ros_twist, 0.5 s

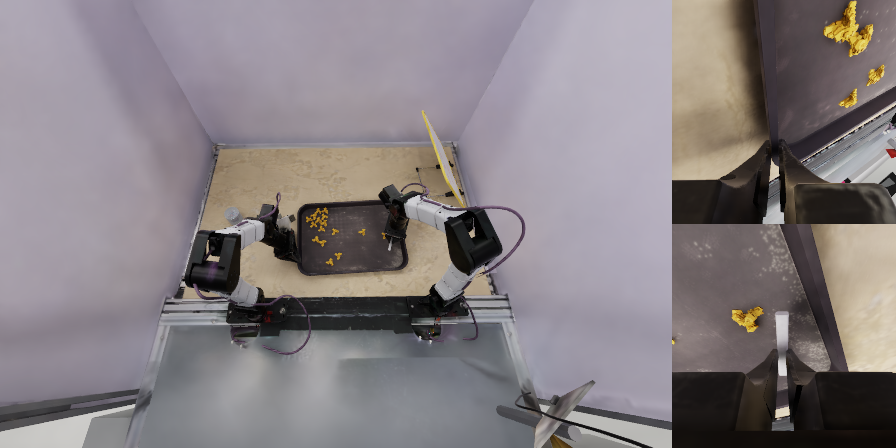R 249 -182 34, 11 -10 -99, -36 -93 5, 8. L 187 176 23, 1 -52 -85, 3 -85 52, 8. Camera -153 43 962, 45 -1 -89, -3 -100 0

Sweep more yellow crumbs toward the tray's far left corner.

right_twist: {linear: {x: 0.007, y: 0.041, z: -0.035}, angular: {x: -0.10, y: 0.13, z: -0.08}}
right_gripper: {position: 0.000}
left_twist: {linear: {x: 0.000, y: 0.000, z: 0.000}, angular: {x: 0.00, y: 0.00, z: 0.00}}
left_gripper: {position: 0.000}
